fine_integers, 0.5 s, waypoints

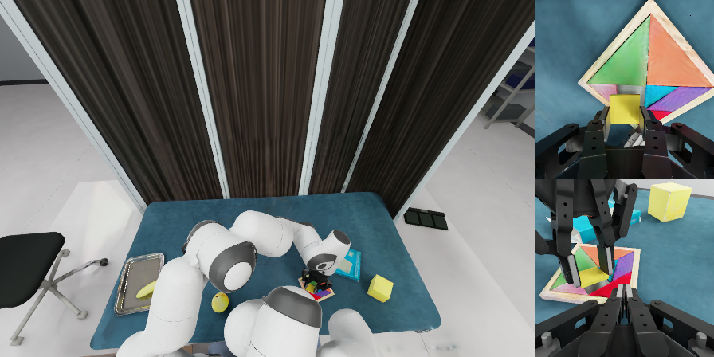R 236 -190 27, 42 -77 -49, -88 -48 1, 2. L 290 -201 43, -21 25 -95, -43 -89 -14, 32. Camera -47 -15 1090, 69 -1 -72, -2 -100 -1
23648,-19011,2696,20144,-11814,11713,219,28969,-20147,4281,-28510,6117,3855,3151

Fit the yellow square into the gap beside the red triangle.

22958,-18540,530,20400,-12282,11331,184,29064,-20403,3389,-28634,6068,3833,1680
